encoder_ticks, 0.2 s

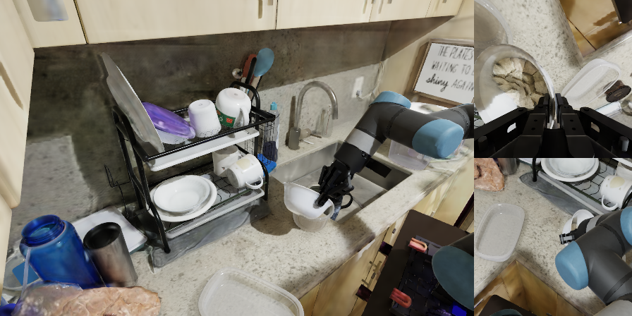R joints -196 -109 140 -119 -54 111, 354 190 199, 13 56 -82, -81 53 24, 8. Camera 104 673 637, 66 -53 -53, -63 -78 -1
-177,804,3643,690,1428,3315,8

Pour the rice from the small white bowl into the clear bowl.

-251,819,3623,813,1495,3210,0
